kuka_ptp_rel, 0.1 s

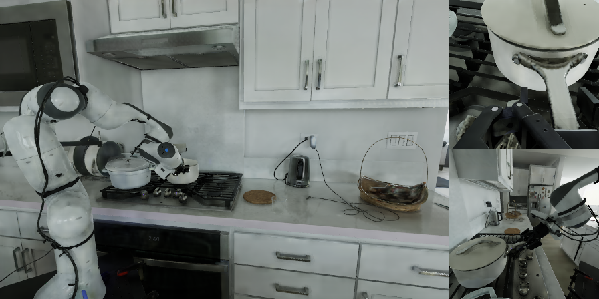R joints 2 -16 24 -145 100 145 63, 481 301 142, 42 75 -51, 87 -49 -1, 54. Camera 47 -817 473, 55 82 -17, 83 -56 -1

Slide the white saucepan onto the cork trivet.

PTP_REL {A1 -0.02, A2 0.03, A3 -0.08, A4 0.00, A5 0.07, A6 -0.21, A7 0.05}
GRIP(14.8)
